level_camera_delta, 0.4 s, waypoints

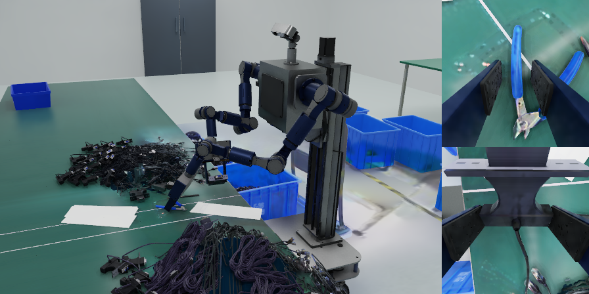R -21 791 1742, 9 94 -32, -96 1 -26, 74. L -212 839 1590, -48 87 14, 27 -1 96, 33. Camera 857, 0 34 94, 100 0 0

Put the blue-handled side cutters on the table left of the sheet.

R500500500500500500481 L500501500500500500467
